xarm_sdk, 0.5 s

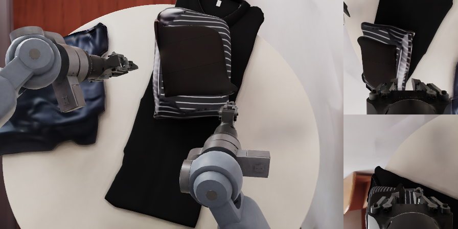R 539 -164 133, 71 -23 -67, -68 1 -73, 30. L 640 70 151, 35 -51 -79, -6 83 -56, 29. Camera 166 -16 1074, 36 -1 -93, -3 -100 0
right.set_servo_cartesian([538.6, -164.1, 133.3, -132.4, -8.5, -100.4])
right.set_gripper_position(244)
left.set_servo_cartesian([640.0, 69.7, 150.9, -144.6, 14.8, -165.5])
left.set_gripper_position(242)

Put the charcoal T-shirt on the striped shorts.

finish()
